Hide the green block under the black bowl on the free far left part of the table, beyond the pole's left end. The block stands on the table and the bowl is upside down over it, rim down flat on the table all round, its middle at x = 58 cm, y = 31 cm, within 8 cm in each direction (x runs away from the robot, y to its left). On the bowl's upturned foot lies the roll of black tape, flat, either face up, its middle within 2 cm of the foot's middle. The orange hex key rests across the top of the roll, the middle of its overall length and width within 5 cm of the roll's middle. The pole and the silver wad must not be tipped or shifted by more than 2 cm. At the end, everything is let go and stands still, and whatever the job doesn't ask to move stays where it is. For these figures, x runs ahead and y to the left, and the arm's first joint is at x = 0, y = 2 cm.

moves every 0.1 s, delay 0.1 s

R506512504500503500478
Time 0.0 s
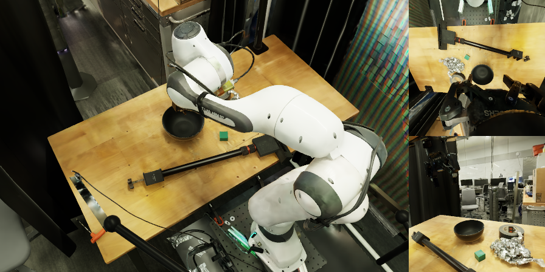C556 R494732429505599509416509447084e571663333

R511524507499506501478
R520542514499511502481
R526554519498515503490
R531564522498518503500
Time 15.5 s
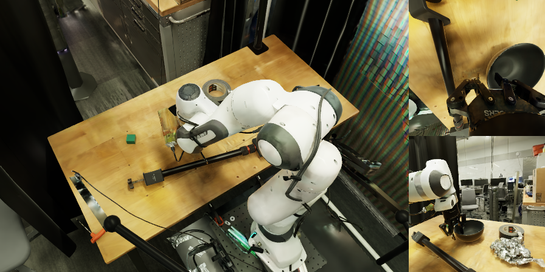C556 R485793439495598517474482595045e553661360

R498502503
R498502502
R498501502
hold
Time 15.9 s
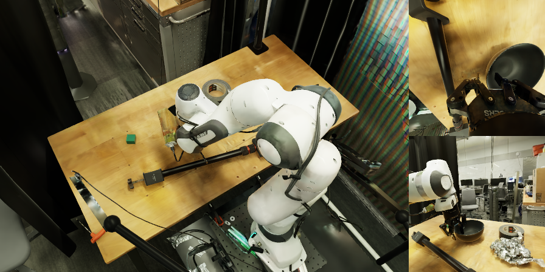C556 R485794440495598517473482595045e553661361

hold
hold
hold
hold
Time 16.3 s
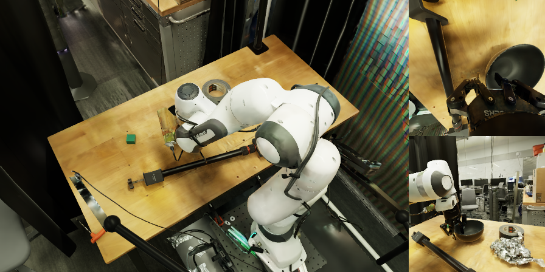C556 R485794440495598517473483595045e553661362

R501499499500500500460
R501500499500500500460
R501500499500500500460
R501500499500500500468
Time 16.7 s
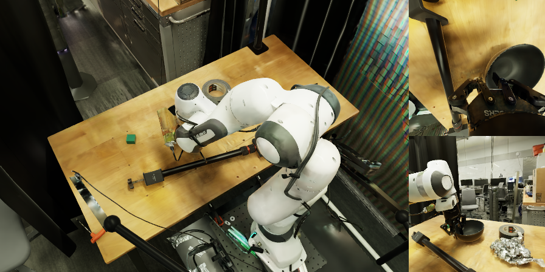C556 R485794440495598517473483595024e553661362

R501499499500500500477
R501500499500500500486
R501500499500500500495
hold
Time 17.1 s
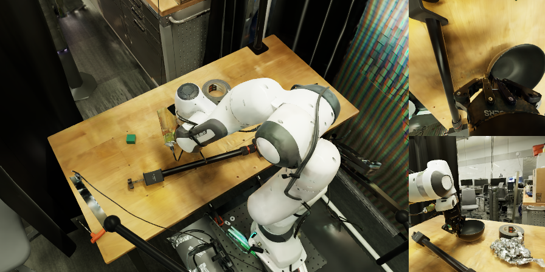C556 R485794440495598517473482595005e553661361

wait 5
R501487499
R501474499
R501461498493504503496
R499451497486507506496
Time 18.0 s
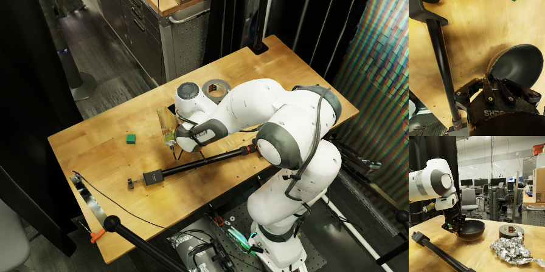C556 R485791440495599516475483595004e554660359

R492441497479510510497
R486437497475512513497
R477437497472512515497
R469440496471512516497
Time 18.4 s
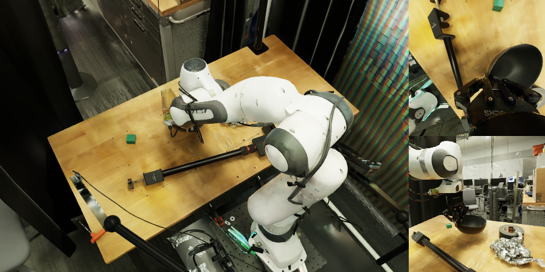C556 R485775439487599496491503600004e558660356

R460446496471512517497
R452452497471513517497
R445462499470513516497
R441468501469514515497
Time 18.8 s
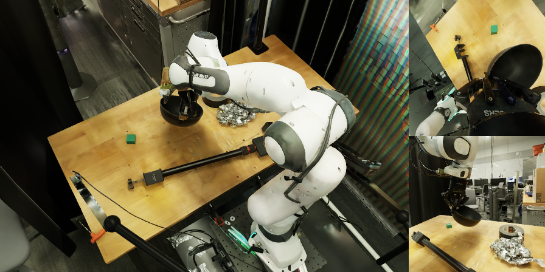C556 R475760437470591472503530595004e557660361

R437476503469515515497
R435480504469515515497
R434484504469515515497
R434486504469515515497
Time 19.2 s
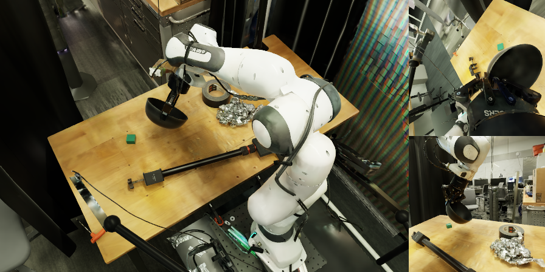C556 R459755435452574454512558581004e551662372

R434489504469515515497
R434490504469515515497
R434491503469515515497
R434492503470515515497
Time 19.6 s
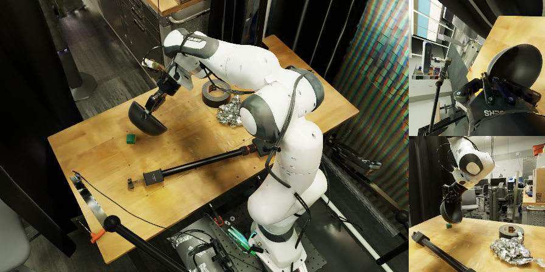C556 R442754435434551445514581557004e545667382

R434494503470515515497
R434495503470515515497
R436497503470515514497
R437500504471515514497
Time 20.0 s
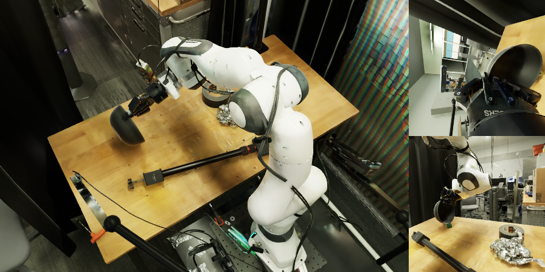C556 R424754433419524446509595529004e539672391

R445504505474513513497
R452507507477512512497
R464510508483509510497
R473511509488507508497
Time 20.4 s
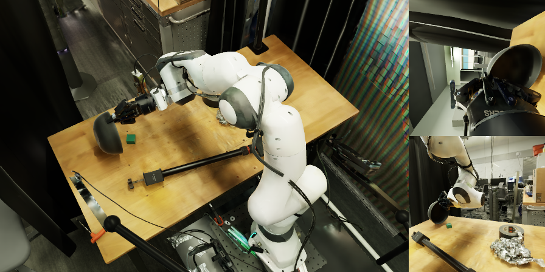C556 R411758432412504453502600504004e533678398

R481511509493504506497
R487510508497503505497
R490508508499502505497
R491508507501502505497
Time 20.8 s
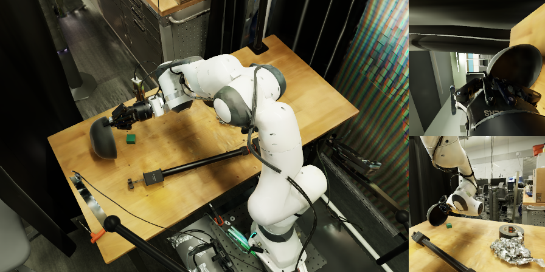C556 R408763433410499456500600497004e531682401

R494511507501502504497
R497514508501502503497
R504515511501502503497
R511516514502502503497
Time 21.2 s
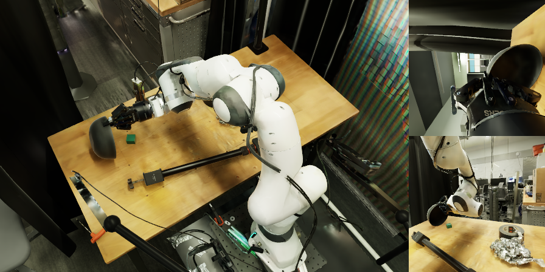C556 R409763433410497455499600497004e531683403

R510516514502502502497
R508515512502502501497
R505515510503501500497
R503515508503501500497
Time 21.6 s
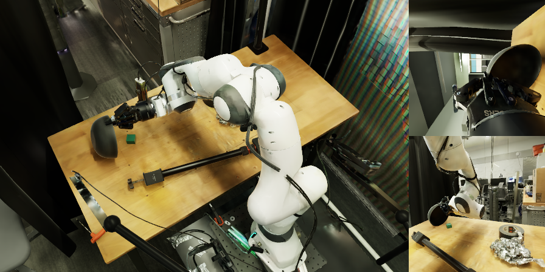C556 R410763435410495456497600495004e531683404

R502515507503501500497
R502515507503501500497
R502515507503501499497
R501515507503501499497
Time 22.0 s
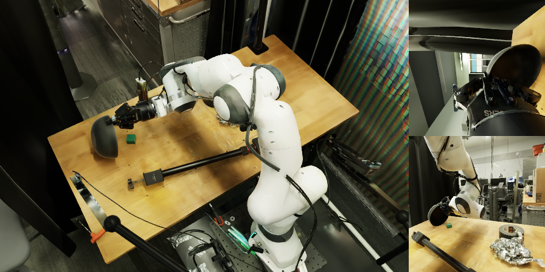C556 R411763435411494456495600495004e531684404

R500514507503502498497
R500514507503502498497
R500514507503502498497
R500514507503502498497
R500514507503502498497
R500514507503502498497
R507515510503502498514
R514517514503502498500
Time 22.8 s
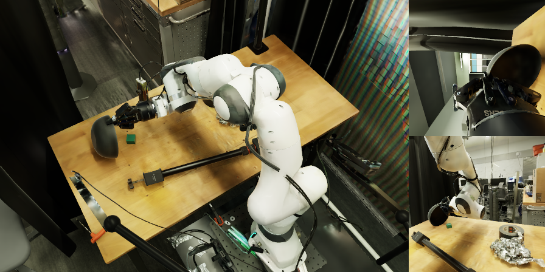C556 R411763435411494456495600496005e532684405

R519517515503501498500
R520512511502500499492
R519508506501499498489
R518508502502498497492
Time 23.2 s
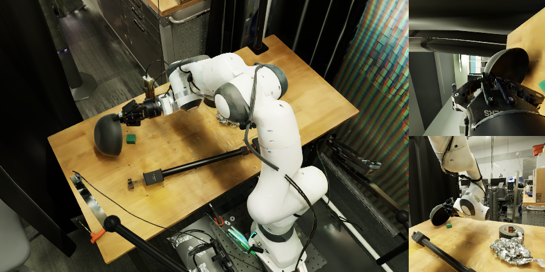C556 R417765441409495458495600497009e533684406

R518513500503498495504
R521515504503499493500
R522520506504500490512
R520520504504500489508
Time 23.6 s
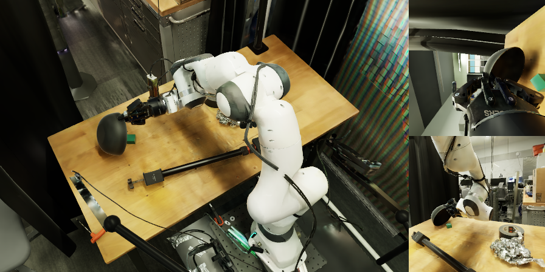C556 R422768444410499457499600500015e534684407

R516520500505500487516
R514515498505500487510
R513511499505500487519
R513507499505500487512
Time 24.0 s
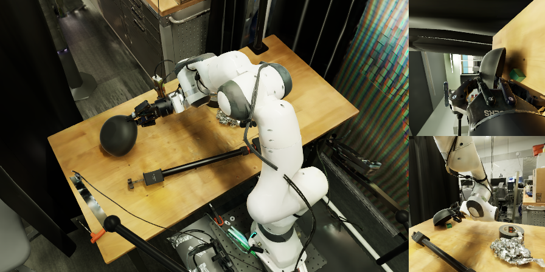C556 R428777446410511457510599505033e535684407

R512510500506500485521
R511510498505500485513
R507512496505500485525
R505513495505500485517
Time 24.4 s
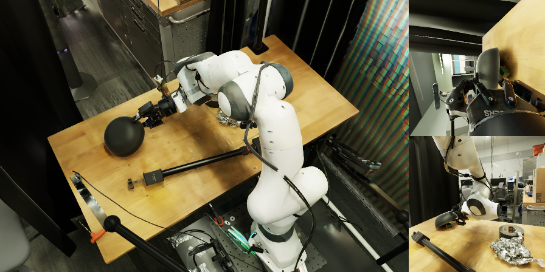C556 R432785448413526459523596513058e535683405

R501513494505500485522
R499512493504500486513
R499508493504501487516
R499506494504501487508
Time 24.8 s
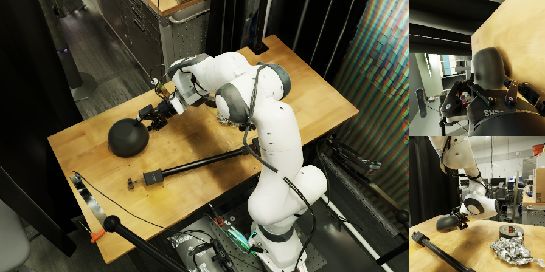C556 R432793448418540460536592519082e533682403

R504501496504501487500
R508500498504501487500
R513497500504501487500
R515494501504502487500
